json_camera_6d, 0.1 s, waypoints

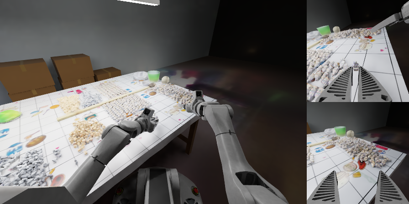R 245 22 879, -2 -5 100, 100 1 2, 119. L 14 118 811, 38 -1 93, 85 41 -34, 18. Base. Camera 558, 0 -86 -51
{"right": {"position": [0.245, 0.022, 0.879], "rotation": [0.015, -0.999, -0.046, 1.000, 0.014, 0.020], "gripper": 0.119}, "left": {"position": [0.014, 0.118, 0.811], "rotation": [0.375, -0.913, -0.161, 0.846, 0.408, -0.343], "gripper": 0.018}, "base": [0.000, 0.000, 0.000]}

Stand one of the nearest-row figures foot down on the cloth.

{"right": {"position": [0.245, 0.022, 0.879], "rotation": [0.015, -0.999, -0.046, 1.000, 0.014, 0.020], "gripper": 0.119}, "left": {"position": [0.022, 0.131, 0.813], "rotation": [0.206, -0.971, -0.117, 0.882, 0.236, -0.407], "gripper": 0.014}, "base": [0.000, 0.000, 0.001]}
